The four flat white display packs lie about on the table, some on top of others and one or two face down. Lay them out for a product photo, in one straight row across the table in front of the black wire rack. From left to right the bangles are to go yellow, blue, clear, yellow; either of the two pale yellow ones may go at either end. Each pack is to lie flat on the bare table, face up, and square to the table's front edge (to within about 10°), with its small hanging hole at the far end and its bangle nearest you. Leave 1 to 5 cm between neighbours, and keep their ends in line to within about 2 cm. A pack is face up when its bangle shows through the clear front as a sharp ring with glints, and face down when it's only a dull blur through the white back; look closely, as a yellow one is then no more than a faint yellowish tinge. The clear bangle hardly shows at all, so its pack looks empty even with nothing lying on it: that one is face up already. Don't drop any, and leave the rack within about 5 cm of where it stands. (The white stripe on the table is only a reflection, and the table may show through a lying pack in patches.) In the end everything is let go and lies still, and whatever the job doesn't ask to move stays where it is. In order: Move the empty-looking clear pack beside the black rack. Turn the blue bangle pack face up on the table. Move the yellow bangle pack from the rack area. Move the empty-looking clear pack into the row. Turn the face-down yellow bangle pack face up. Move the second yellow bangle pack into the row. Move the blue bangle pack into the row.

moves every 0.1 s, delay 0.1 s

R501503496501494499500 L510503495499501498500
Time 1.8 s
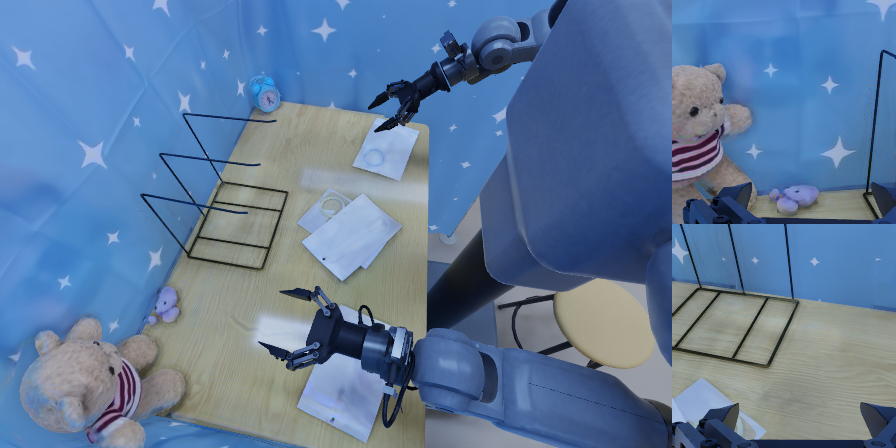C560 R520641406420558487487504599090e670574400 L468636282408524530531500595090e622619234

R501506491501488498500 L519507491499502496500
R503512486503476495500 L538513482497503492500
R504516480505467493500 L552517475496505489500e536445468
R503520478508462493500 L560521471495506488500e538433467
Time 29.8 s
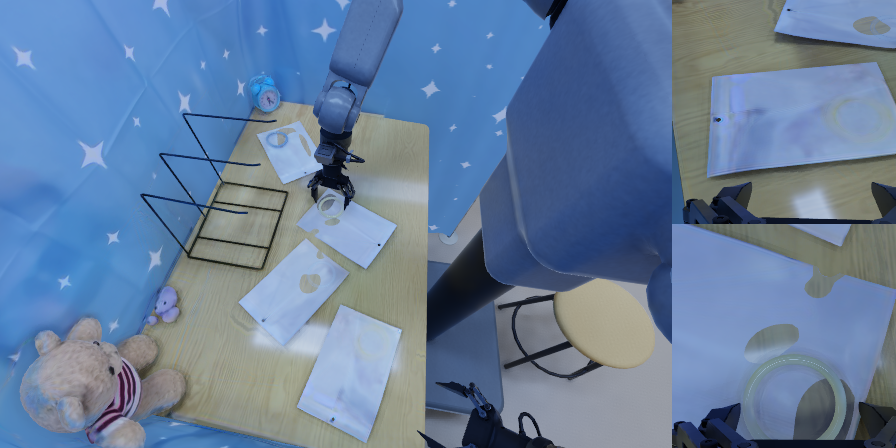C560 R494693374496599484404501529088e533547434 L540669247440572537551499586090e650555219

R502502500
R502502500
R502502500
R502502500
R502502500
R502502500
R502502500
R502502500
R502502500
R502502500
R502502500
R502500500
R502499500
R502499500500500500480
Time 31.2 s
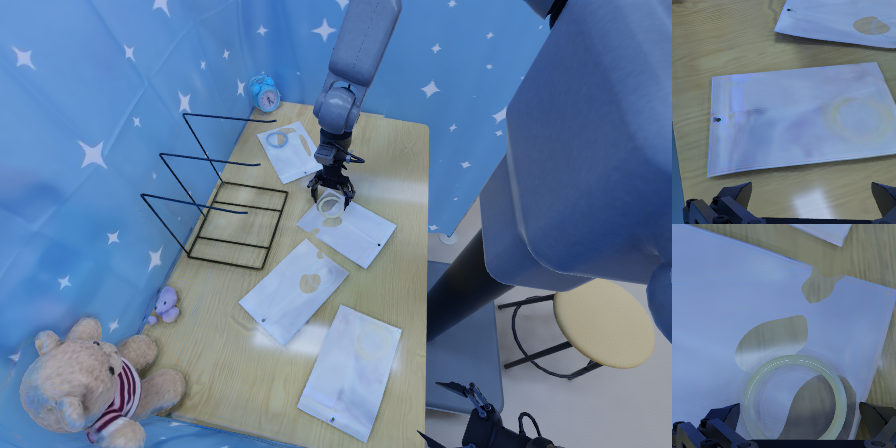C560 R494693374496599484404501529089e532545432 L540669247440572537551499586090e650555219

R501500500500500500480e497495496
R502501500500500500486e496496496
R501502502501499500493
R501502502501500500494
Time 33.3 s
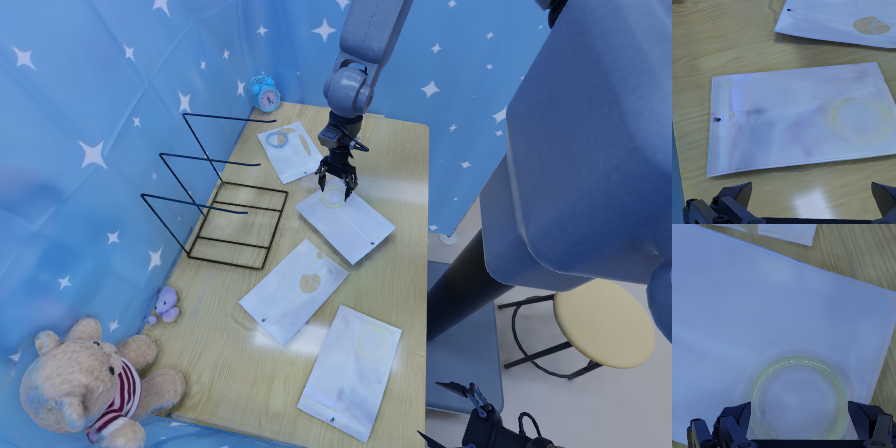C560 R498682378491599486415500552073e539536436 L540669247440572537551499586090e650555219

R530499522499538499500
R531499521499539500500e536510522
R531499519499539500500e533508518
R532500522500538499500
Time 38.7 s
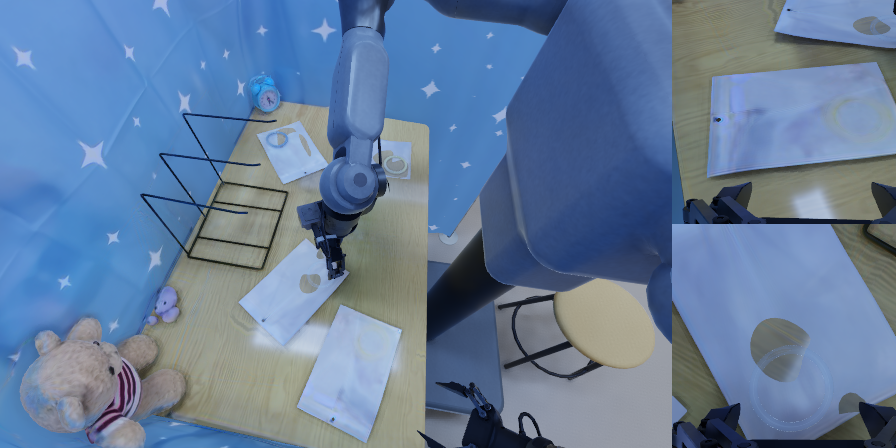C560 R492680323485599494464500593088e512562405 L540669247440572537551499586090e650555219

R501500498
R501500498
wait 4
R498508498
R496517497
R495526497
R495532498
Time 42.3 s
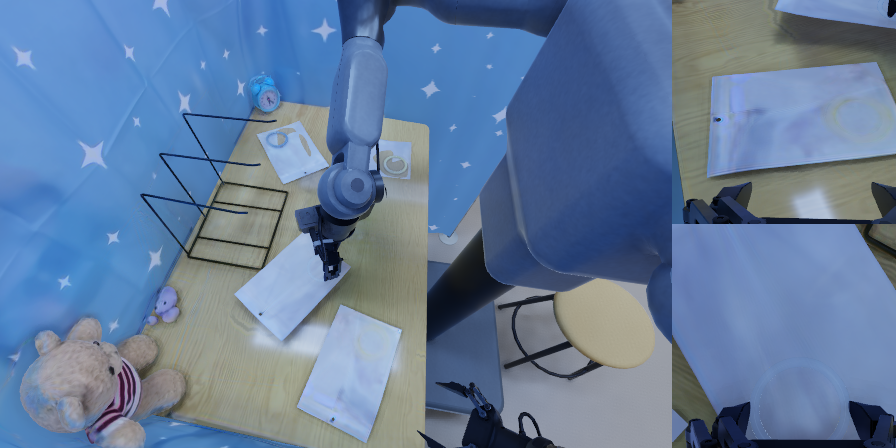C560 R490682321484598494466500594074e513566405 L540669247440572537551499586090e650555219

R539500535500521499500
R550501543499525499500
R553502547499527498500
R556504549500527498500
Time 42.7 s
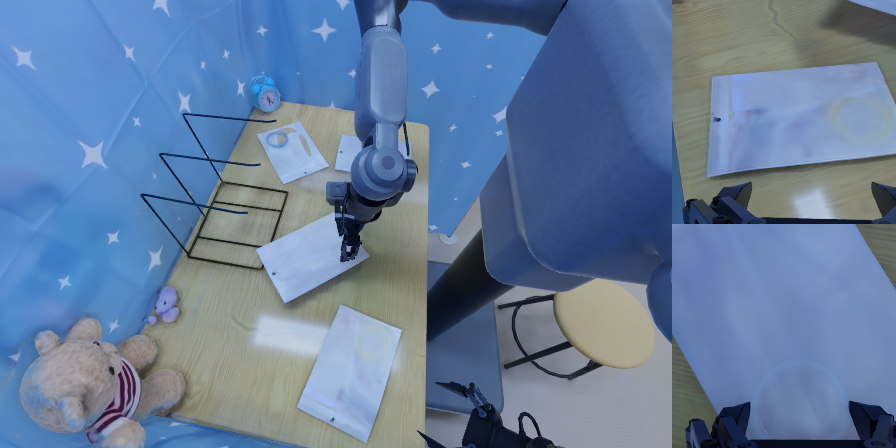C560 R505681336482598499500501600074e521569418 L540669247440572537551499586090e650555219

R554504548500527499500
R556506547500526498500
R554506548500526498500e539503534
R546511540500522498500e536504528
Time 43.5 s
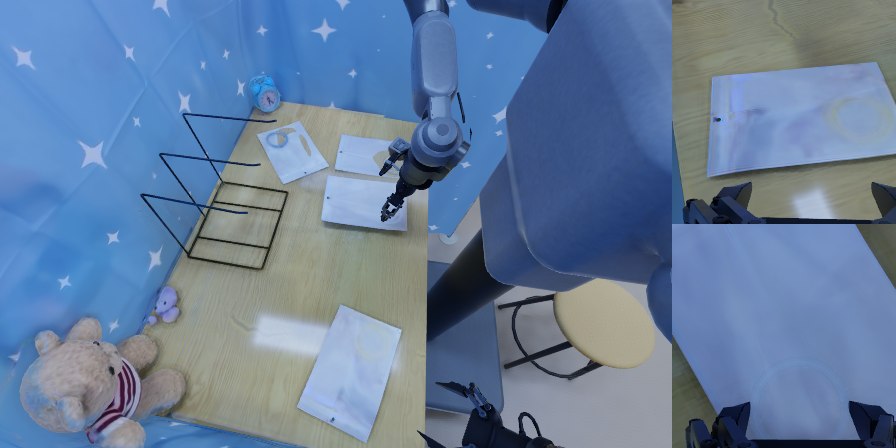C560 R537687365485599508558502582074e546574440 L540669247440572537551499586090e650555219

R503510502e510514502
R502505500500500500515e510511502
R503503500500501499515
R501502500500500500511
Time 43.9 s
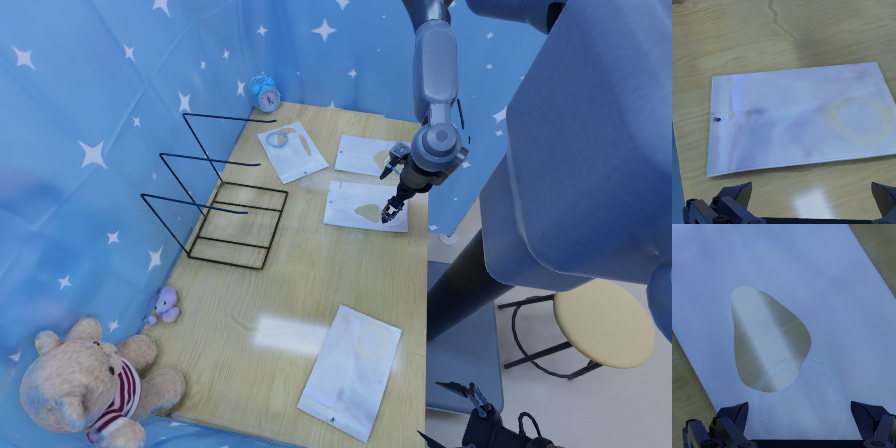C560 R538691366486599509559501581081e549578440 L540669247440572537551499586090e650555219

hold
hold
R502501501
hold
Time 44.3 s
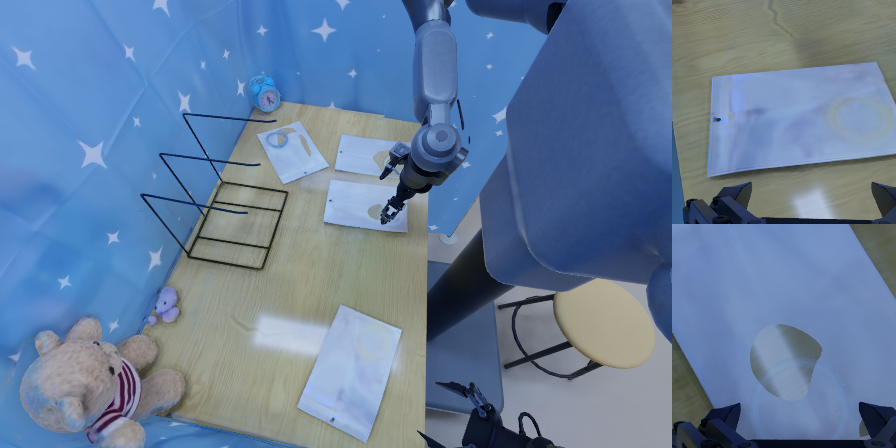C560 R538691366486599509559501581088e549578440 L540669247440572537551499586090e650555219

hold
hold
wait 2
R500485500 L498501501495505505460
R500470499 L496501503490509511460
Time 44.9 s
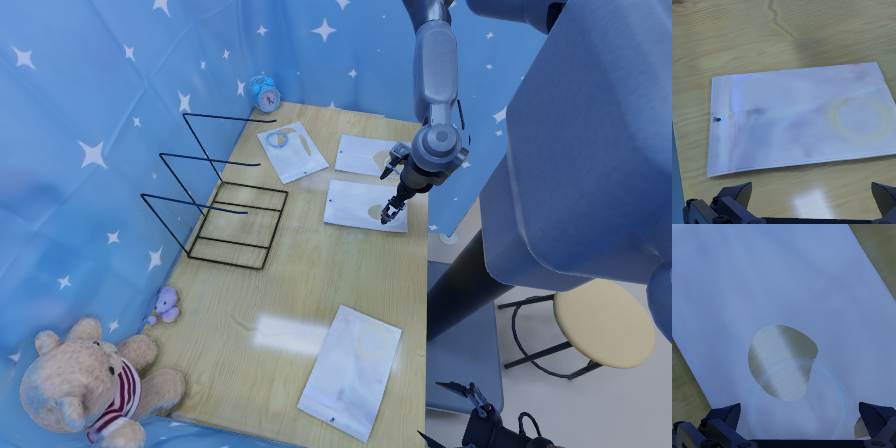C560 R538691366486599509559501581088e549578440 L540669247440572537551499586090e650555219

R496462498 L493504506480515519460
R495461499 L491507508472520525461
R495477499 L491511511467521526473
R496492499 L491516510463520527487e502527510
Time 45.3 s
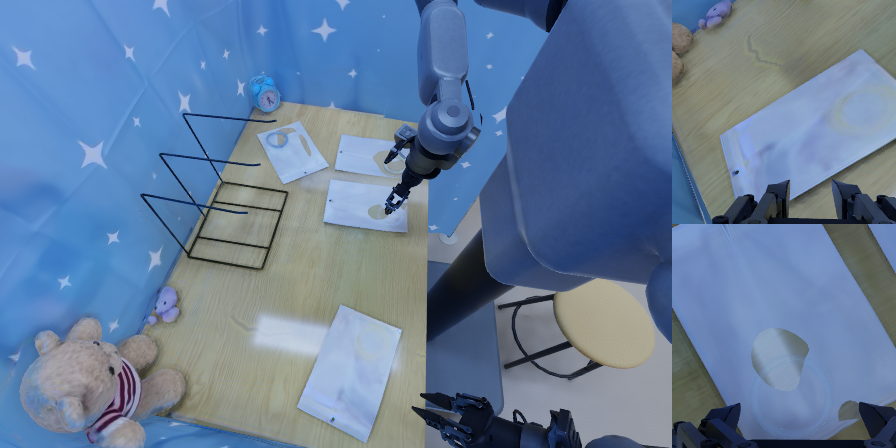C560 R539678366486599509559500581088e550572443 L536671249428563530565546560028e652560224

R498498500 L489519511460519527500e497532505
R498498500 L491524513459518525500
L494520512469513518500
L498517508480507510500e491522494
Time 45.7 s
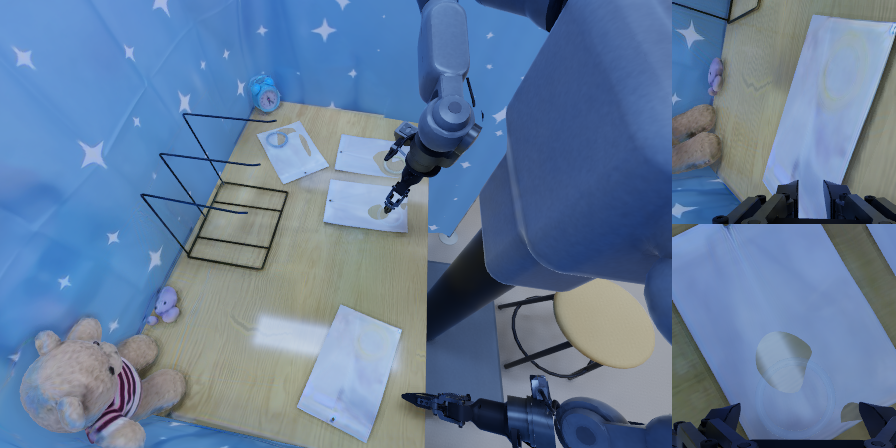C560 R539677366486599509559501581088e550571443 L531677251414547519549587505020e651571228

L499508502491502504500e492509488
L500503503
hold
hold
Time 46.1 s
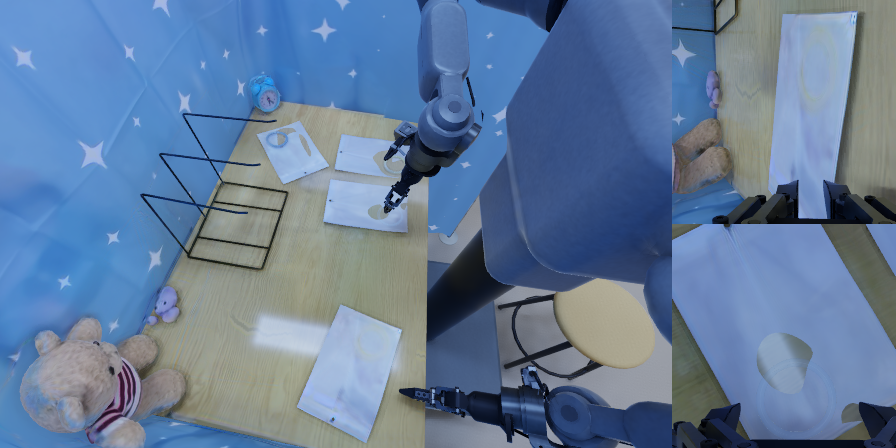C560 R538676366486599509559501581088e550571443 L530680252412545517544590492020e649576226

hold
L496506501
L493511501
L491518500
L491523500e486521489
L495519500e487516487
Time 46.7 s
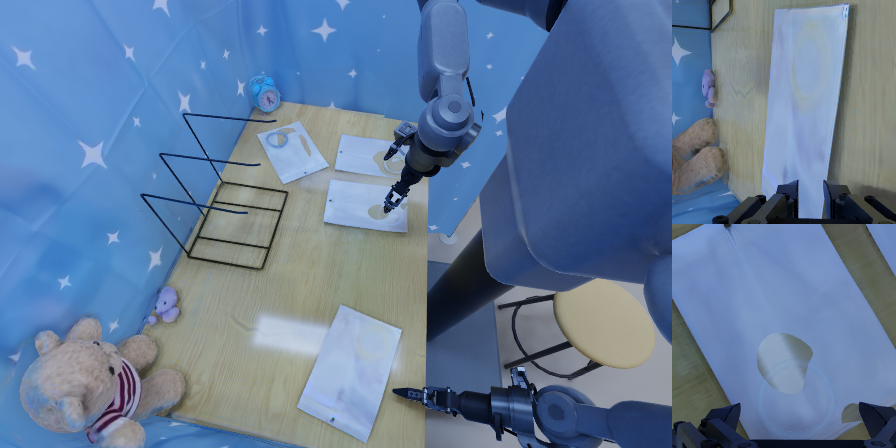C560 R538676366486599509559501581088e550571443 L527685253412544516544590492020e647581226

L499513501
L501508501
L500504500
hold
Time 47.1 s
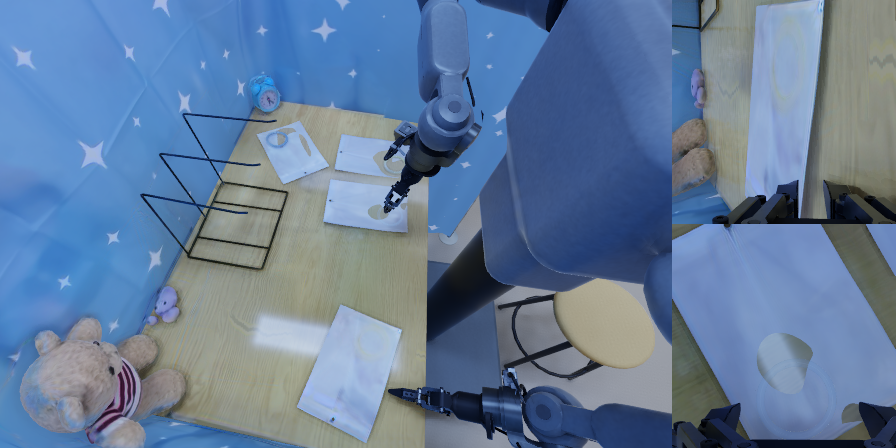C560 R538676366486599509559501581088e550571443 L526690253412545517544590492020e644585223

Le497501496
Le498500496
hold
hold
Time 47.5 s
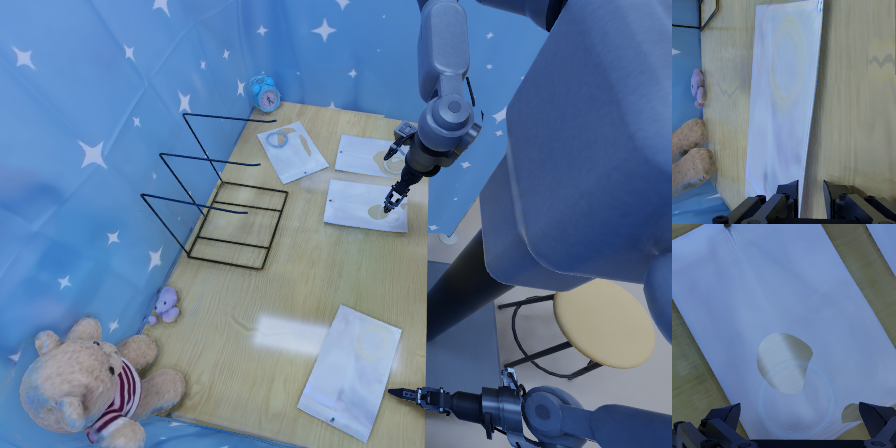C560 R538676366486599509559501581088e550571443 L526690253412544517544590492020e644586223

hold
L501502500
L501502500
L501502500
hold
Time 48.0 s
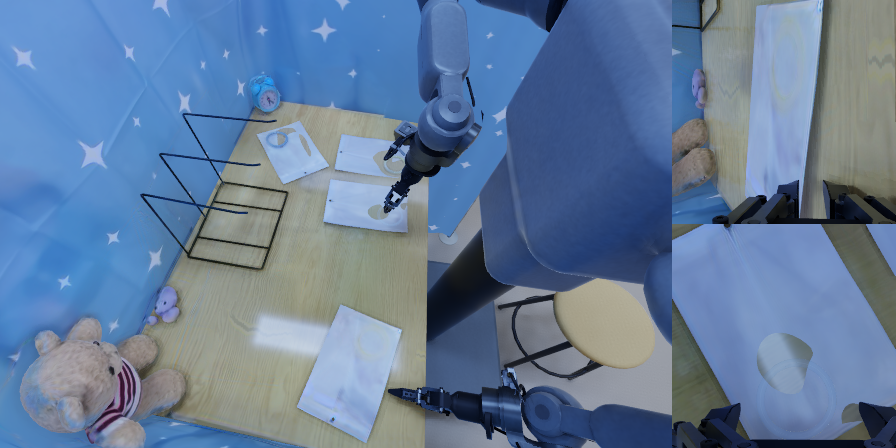C560 R538676366486599509559501581088e550571443 L526690253412544517543590492019e644586223

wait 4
L495500501
L490499502
L487498503
L487498503
L486498503
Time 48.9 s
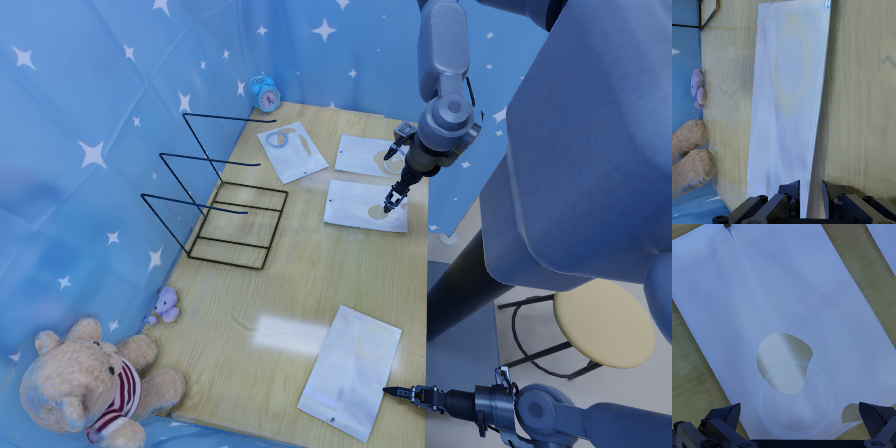C560 R538676366486599509559501581088e550571443 L523690253412545517544590492018e643587223

L486498502
L491498501
L495498501e496501495
L496490501501500502500e498496494
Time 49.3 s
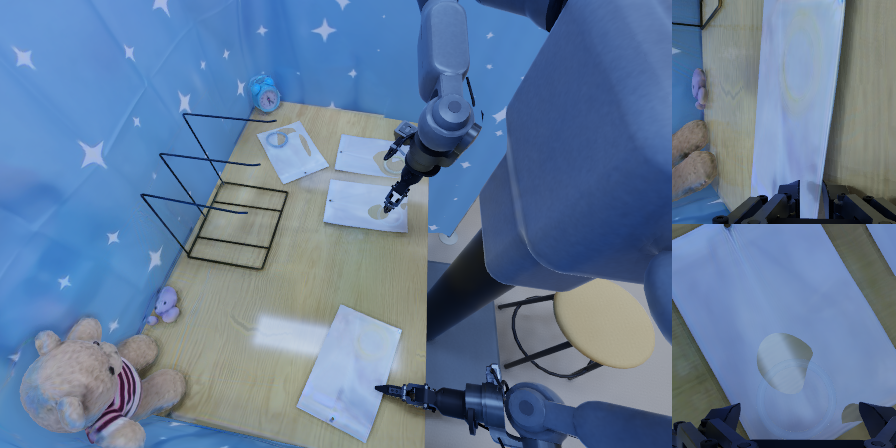C560 R538676366486599509559501581088e550571443 L519690254412545517544590492019e641590222

L496481501501500504500
L493470501501500506500
L489465501501500507500
L487468502501500507500
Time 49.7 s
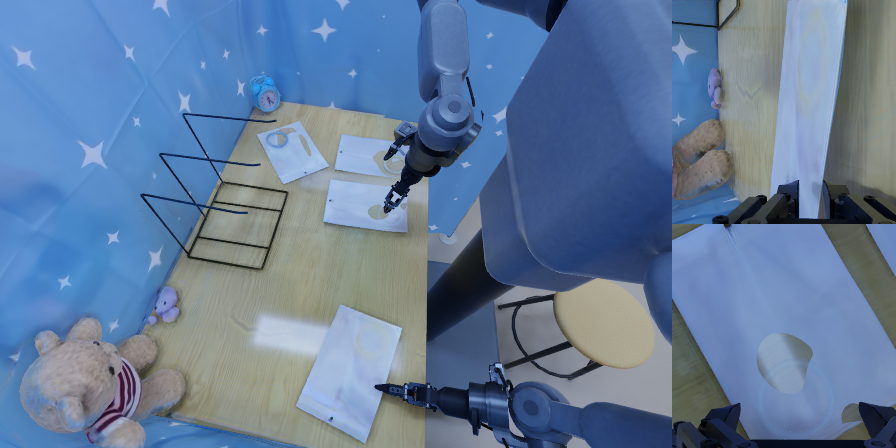C560 R538676366486599509559501581088e550571443 L518684255410541517540591493020e642587221

L488473502501500506500
L489484501500500504500
L489492501
L490498501500501502480
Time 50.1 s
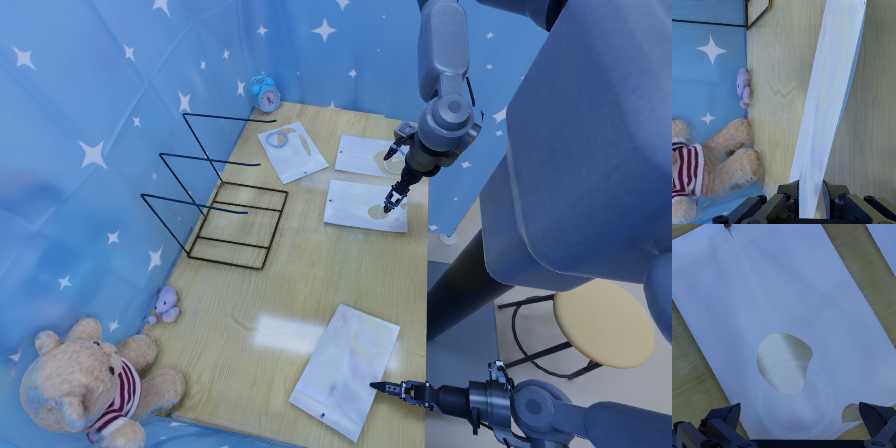C560 R538676366486599509559501581088e550571443 L515677255408536517536593494020e642586221

L493501501500501502480
L496503501500500501490
L497503501
L498501500
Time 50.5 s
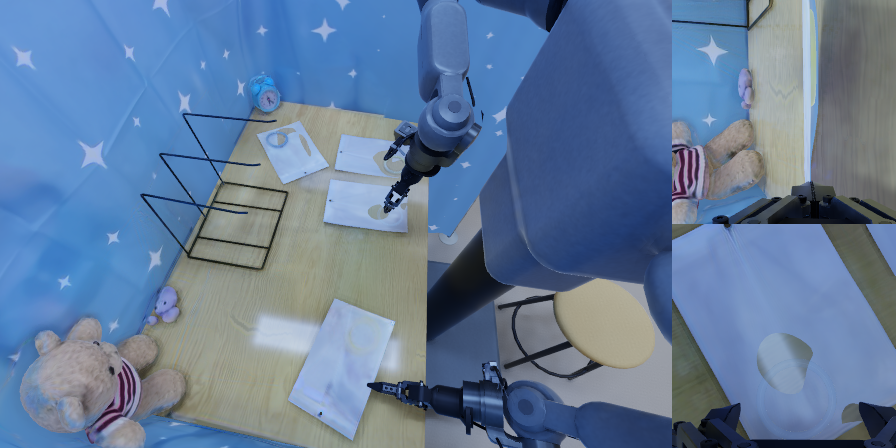C560 R538676366486599509559501581088e550571443 L512678256408535518534594494002e641589221

hold
hold
hold
L499491501501500500499
L499483502502500500499
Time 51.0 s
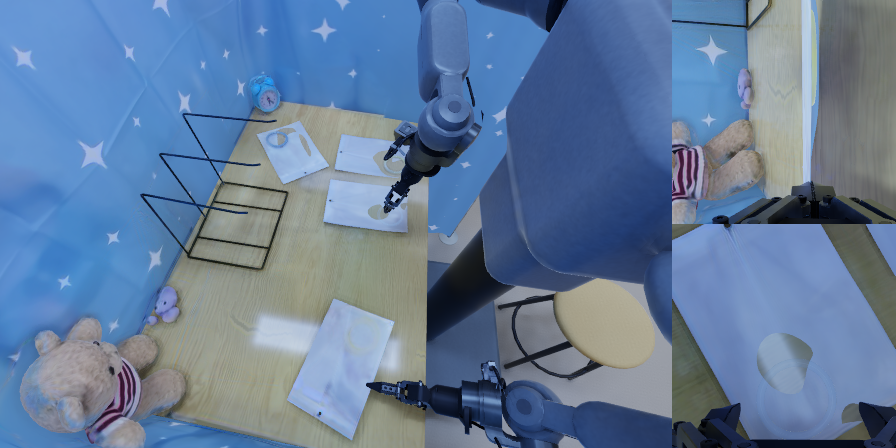C560 R538676366486599509559501581088e550571443 L512679256408535518535594494002e641589221

L496469511515497497499
L492458520527495495499
L487454531538493492499
L485459537547491489499
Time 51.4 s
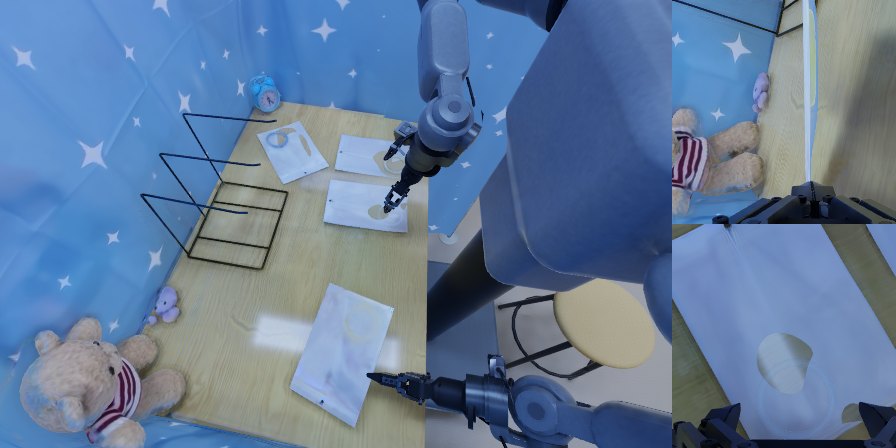C560 R538676366486599509559501581088e550571443 L512669262410538523543587524002e643584220

L484464540549490487499
L485471539548490485499
L483476539547490483499
L484482538547490481499e490524504
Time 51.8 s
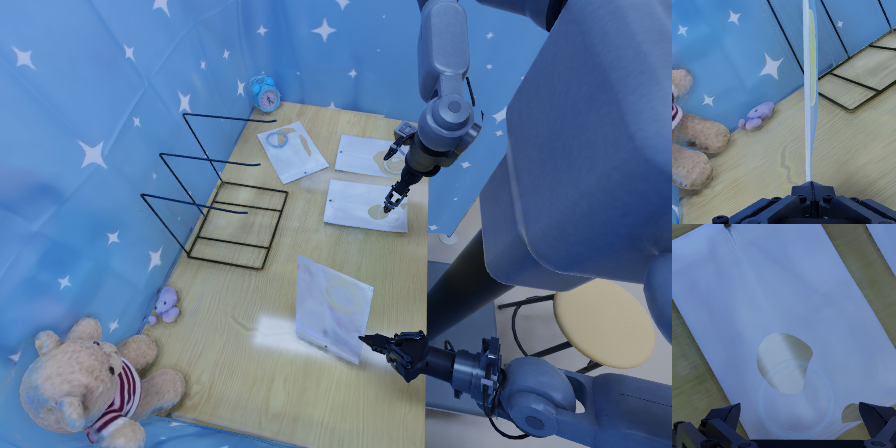C560 R538676366486599509559501581088e550571443 L508659279415538537550535580002e643586223

L484489538546490480499e487529506
L486497540544491478499
L486506538543490475499
L486511538543490473499
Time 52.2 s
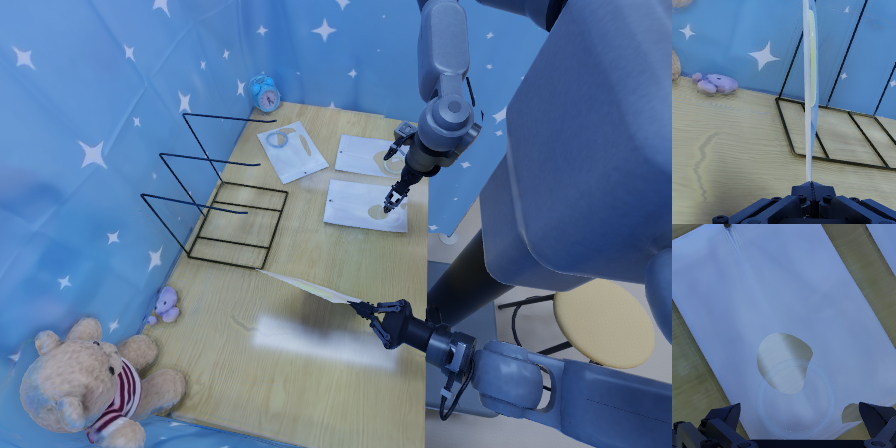C560 R538676366486599509559501581088e550571443 L503657296421536550534458584002e639598229

L486519537542490472499e478536520
L486526537541490470499e475535517
L490534533533493472499
L490535528528493476499
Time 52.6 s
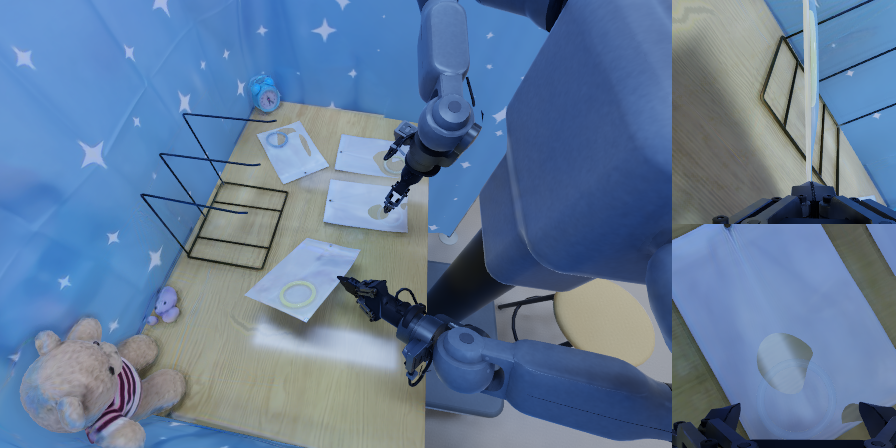C560 R538676366486599509559501581088e550571443 L498663310428534560498412548002e632612238

L495534514515495485499e481516502
L499533502503498493499e482508480
L504531498497501494499
L504529498495501494499
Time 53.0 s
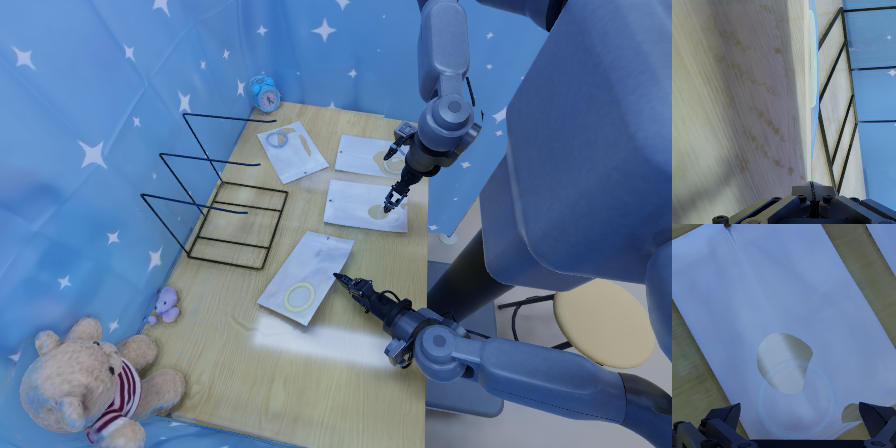C560 R538676366486599509559501581088e550571443 L496677317432536564473407524002e625619241

L505527496494500494514e488502481
L505524496495500495511e486501475
L504511499497502498507
L501501500
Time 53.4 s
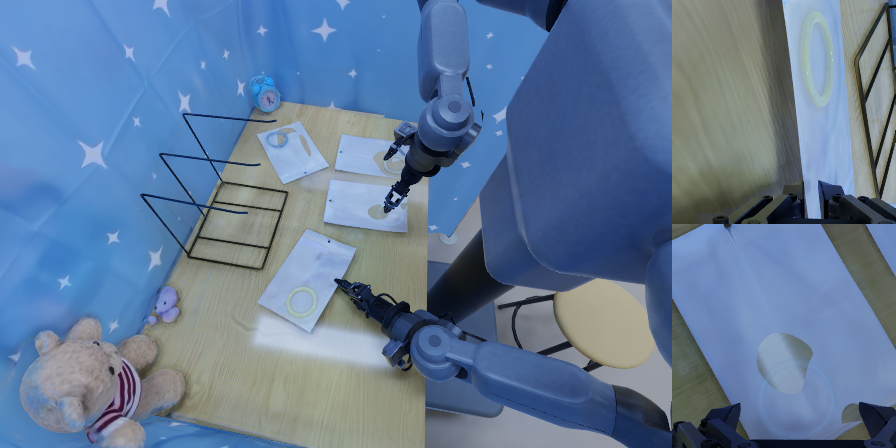C560 R538676366486599509559501581088e550571443 L497687316434544561467410529013e621620235

L505497494
L510496490e502489478
L515491485e505483473
L517485485
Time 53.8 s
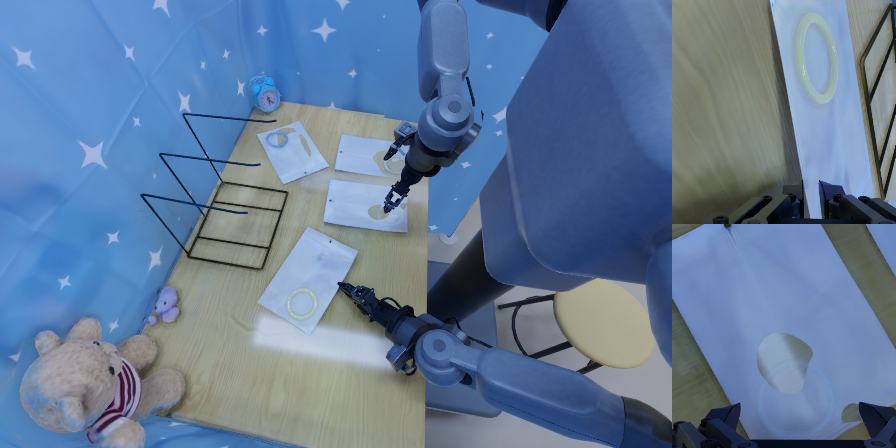C560 R538676366486599509559501581088e550571443 L500687313435545561467411530014e621617231

L513483488
L508483490
L504488495
L501495499
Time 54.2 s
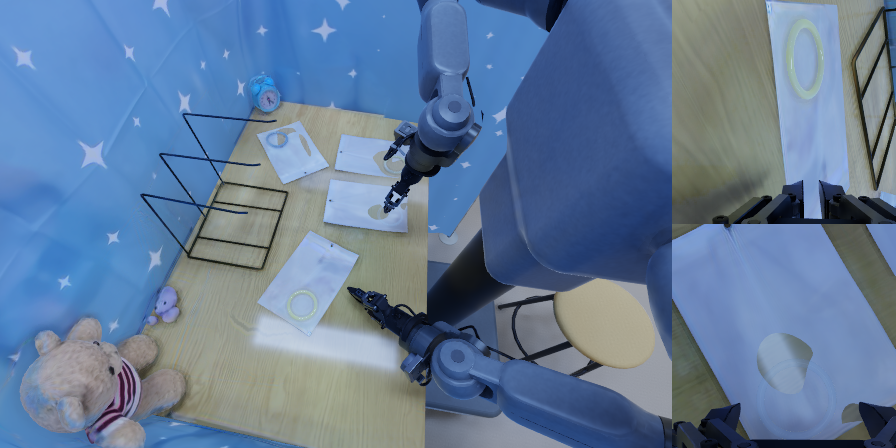C560 R538676366486599509559501581088e550571443 L505682309435545561467411530014e625612225

L500498500
L500498499
L499498499
L499498500
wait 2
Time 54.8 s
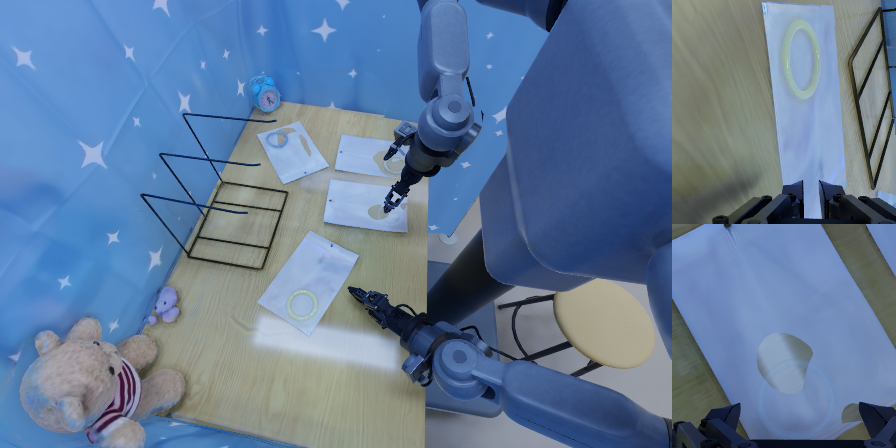C560 R538676366486599509559501581088e550571443 L505681309435545561467410530014e626611225

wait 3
R494500496499495499500 L501494498
R488500491499489498500 L502488496499500501500
R472499483498478498500 L509482485492501504540
R462499474497469497500 L515478474487501507540
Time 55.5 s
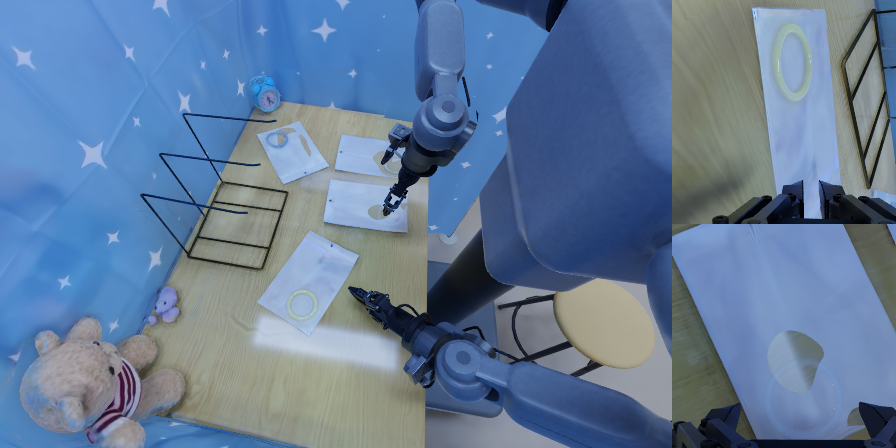C560 R537676364487599507552500585088e549570443 L506678308435545561467411531014e626610224

R454498470497466498500 L524479461481503511540
R452497467498463499500e461481475 L530484451475504514540
R453496462498463502500e459482471 L534488446473505512532
R456495458498463505500 L535489445472505510518
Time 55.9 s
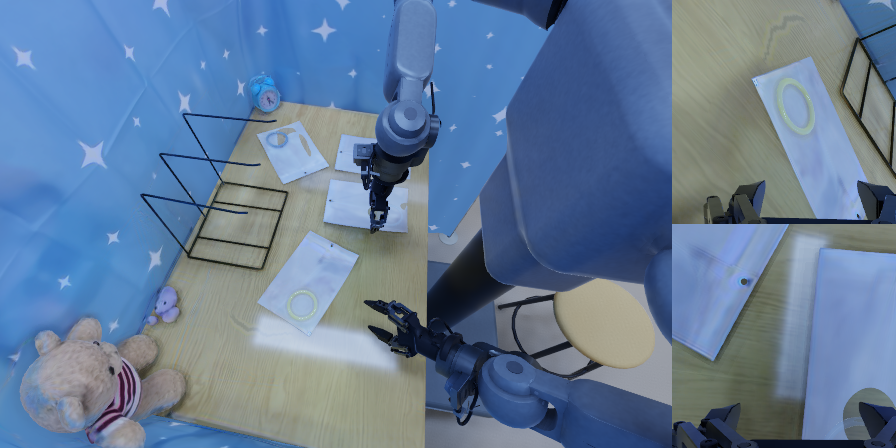C560 R520676351492600496496504600088e536564435 L516671288428551548485422561077e636588214

R462495450495465511500 L534491444472506509506
R467494445492468516500 L535494444472507507500
R478495442491476521500 L535498443471507506500e513444503
R482497439489485527500 L536499443471507504500e513449509
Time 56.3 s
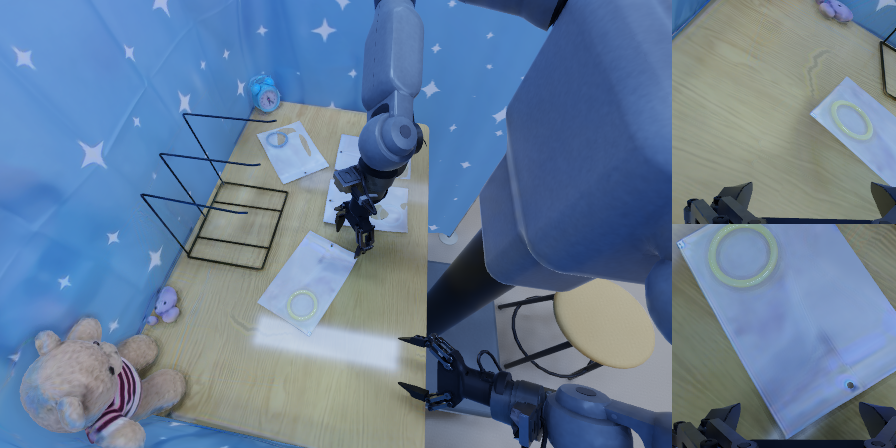C560 R503673330477595480449505586088e526564425 L530668265425558531502455589089e642563209

R489504440490498527500 L534501444473507502500
R489511447492510525500 L531502447475507501500
R482520454493518515500 L524503460481505500500
R475527462493524507500 L518503473488503500500e509487515
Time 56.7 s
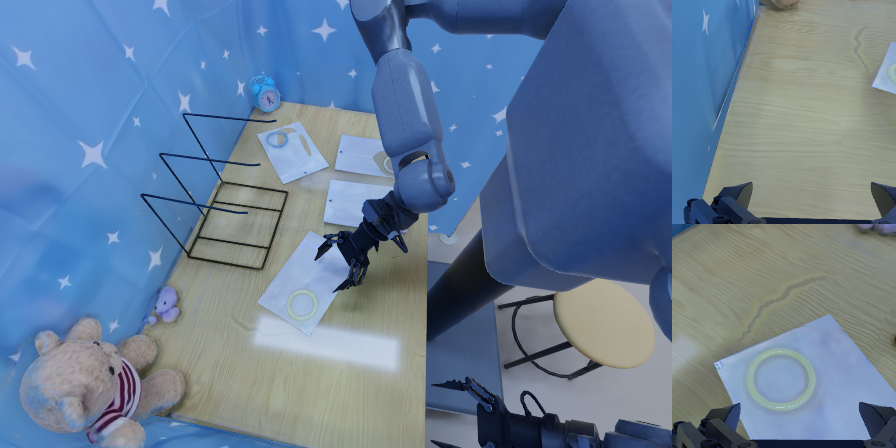C560 R491673309440575473454494588088e520580411 L542668243425564517514491599089e645546212

R470518475494521503500 L509501487494501500500e510496515
R481514482495514499500 L505502494
R488506493497508499500e506516491
R498503496e506510499
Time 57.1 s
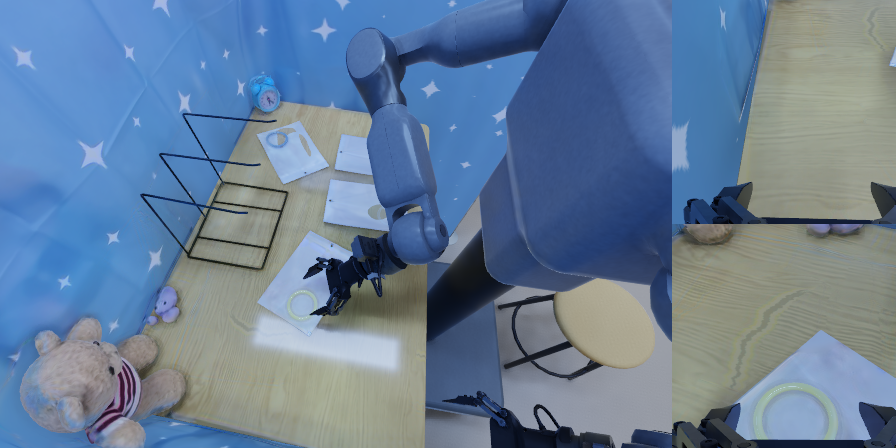C560 R480680301431571485478500598088e520595395 L545669238425565513516499599089e647544216

R501502499
hold
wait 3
R498509500
R496517499
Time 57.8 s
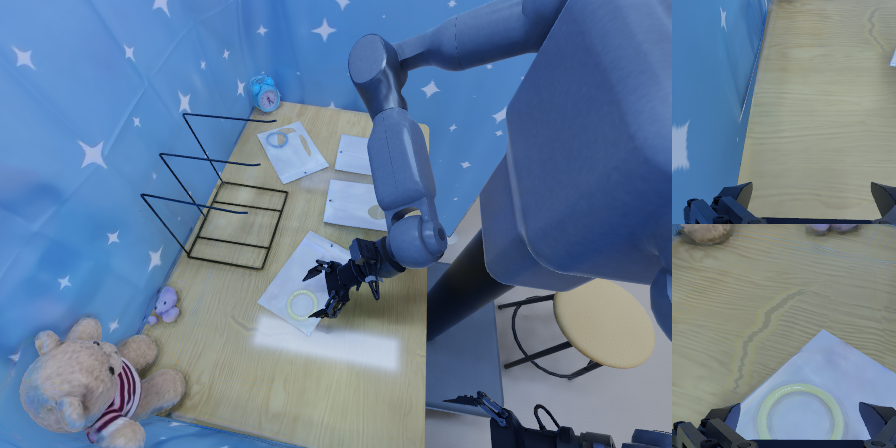C560 R480680300432571485479500598088e521597395 L545669238425565512516499599089e647544216

R496526499
R497531498
R499524500e512517499
R501514500e512515502
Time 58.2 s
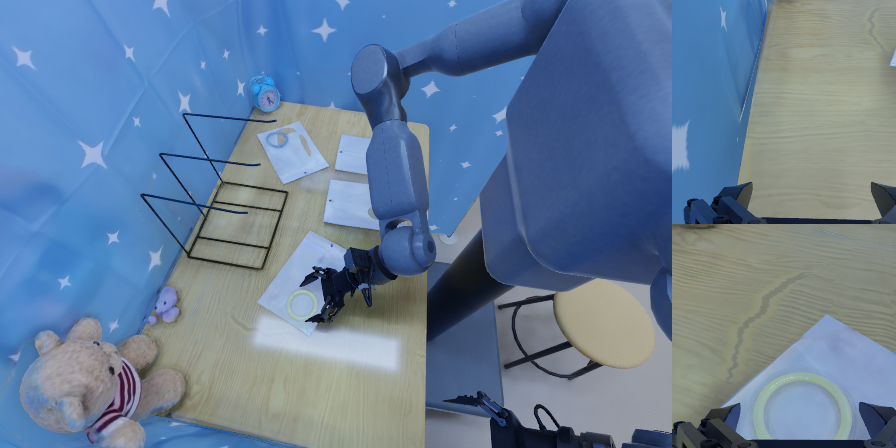C560 R478690300431571485479500598088e523601393 L545669238425565512516499599089e647544216

R502507500499500499480
R501503500500500500480
R501501501500500500486
R502502499500500500495
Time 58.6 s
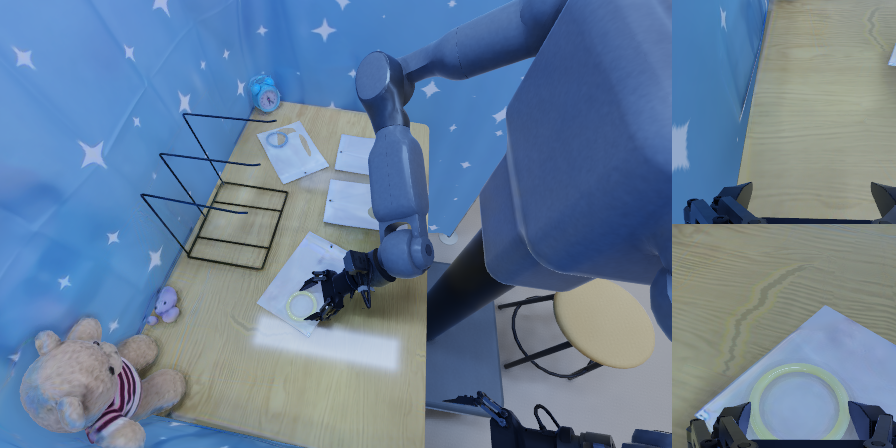C560 R478692300431571485479500598073e525604394 L545669238425565512516499599089e647544216

R502502499500500500495
R502502499500500499495
R502494500500500499505
R502487500
R500475499
